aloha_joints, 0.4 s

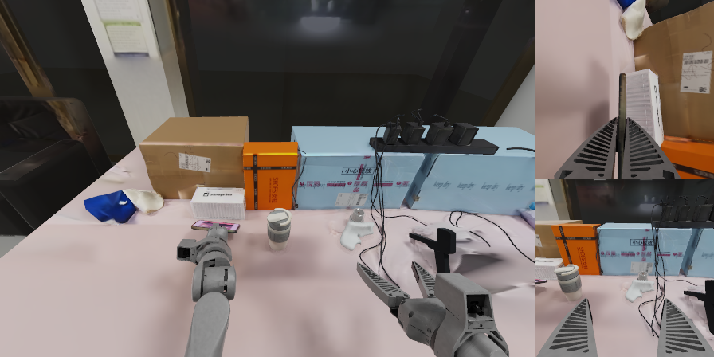R joints -129 3 9 -163 6 -17 7, 335 -259 211, 92 1 -40, 2 -100 1, 119. L joints 71 -15 10 -113 -62 -10 34, 573 199 74, 85 20 -48, 50 -8 86, 12. Base. Camera 49 26 664, 82 -2 -58, -1 -100 1
[1.242, -0.259, 0.172, -1.968, -1.083, -0.181, 0.596, 0.10, -2.249, 0.051, 0.164, -2.842, 0.099, -0.305, 0.119, 0.99, 0.000, 0.000, 0.000]

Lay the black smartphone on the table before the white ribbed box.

[1.207, -0.241, 0.185, -1.858, -1.125, -0.269, 0.556, 0.00, -2.249, 0.051, 0.164, -2.842, 0.099, -0.305, 0.119, 0.99, 0.000, 0.000, 0.000]
